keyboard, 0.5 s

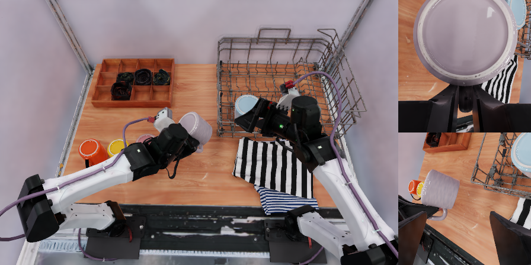R 141 675 434, -57 39 72, 75 61 27, 85. L -30 761 407, 36 56 75, 78 -62 9, 16. Camera 948, -1 86 50, 100 2 0

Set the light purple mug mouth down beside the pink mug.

R> d29 s20 i12 q1 l16 L> a21 f28 s15 e5 j19 x16
